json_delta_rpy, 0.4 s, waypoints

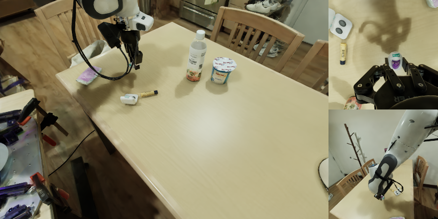R 561 184 51, 0 1 -100, -2 100 1, 38. Camera 359 -421 516, 31 54 -78, 87 -50 0

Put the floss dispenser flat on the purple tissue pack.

{"arm": {"position": {"x": -134.1, "y": 61.9, "z": 5.6}, "rotation": {"roll": -0.5, "pitch": 0.1, "yaw": 27.4}, "grip": 0.25}}
